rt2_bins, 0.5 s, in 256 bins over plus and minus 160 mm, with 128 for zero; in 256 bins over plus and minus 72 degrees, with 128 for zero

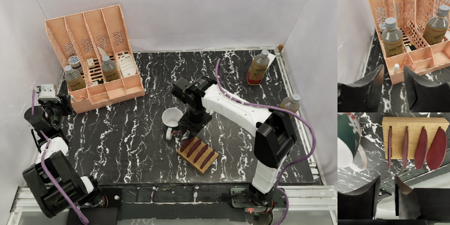R 206 -49 132, 0 1 -100, -68 -74 -1, 26. L 348 435 189, 100 3 -7, 3 -100 -6, 34. Camera -178 -3 938, 51 3 -86, 0 -100 -3

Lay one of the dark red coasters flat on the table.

0 131 134 105 130 127 129 183 128 128 128 128 128 128 159
